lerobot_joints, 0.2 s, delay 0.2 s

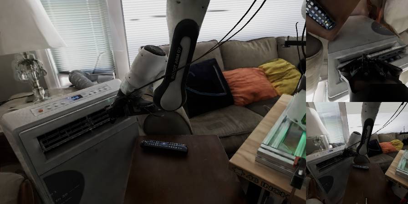R joints 51 50 -16 -117 -6 200 56, 560 413 158, 51 28 -81, -2 95 32, 0. Camera 2 691 524, 66 -60 -44, -69 -72 -6
{"j1.pos": 51.4, "j2.pos": 49.7, "j3.pos": -15.7, "j4.pos": -116.5, "j5.pos": -5.6, "j6.pos": 200.1, "j7.pos": 55.7, "grip.pos": 0}

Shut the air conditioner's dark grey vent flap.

{"j1.pos": 48.5, "j2.pos": 49.6, "j3.pos": -14.2, "j4.pos": -113.8, "j5.pos": -7.7, "j6.pos": 197.9, "j7.pos": 54.7, "grip.pos": 0}
